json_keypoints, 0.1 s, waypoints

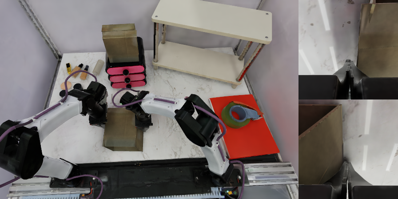R 228 7 15, 13 -2 -99, 1 -100 2, 0. L 223 192 69, 13 -12 -98, 1 -99 12, 0. Camera -101 -35 858, 51 2 -86, 0 -100 -2
{"right": {"points": [212.2, 10.2, 133.6, 227.9, 17.4, 14.5, 228.1, -2.5, 14.9]}, "left": {"points": [208.0, 206.4, 187.1, 223.6, 182.3, 70.2, 223.3, 202.1, 67.8]}}

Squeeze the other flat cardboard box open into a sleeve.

{"right": {"points": [215.1, -25.5, 136.4, 229.6, 27.7, 29.4, 231.2, 9.1, 22.2]}, "left": {"points": [209.1, 191.0, 183.7, 225.1, 151.3, 71.2, 225.2, 170.6, 66.1]}}
